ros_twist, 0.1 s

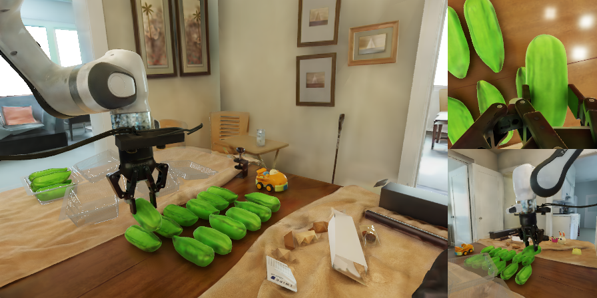R 454 128 134, -3 -15 -99, -100 8 2, 45. Camera 201 -448 435, 64 72 -27, 75 -66 -2

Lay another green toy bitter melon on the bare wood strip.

twist: {linear: {x: 0.023, y: -0.133, z: -0.060}, angular: {x: -0.12, y: 0.00, z: 0.37}}
gripper: {position: 0.006}
